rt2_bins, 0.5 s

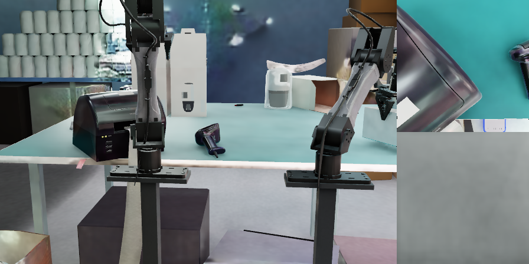R 389 -496 106, 9 9 -99, 41 -91 -4, 67. L 277 273 307, 45 -2 -89, -1 -100 2, 94. Camera -1106 -31 369, 97 11 -21, 12 -99 -1

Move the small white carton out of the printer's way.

0 127 124 112 129 129 125 92 128 128 128 128 128 128 0
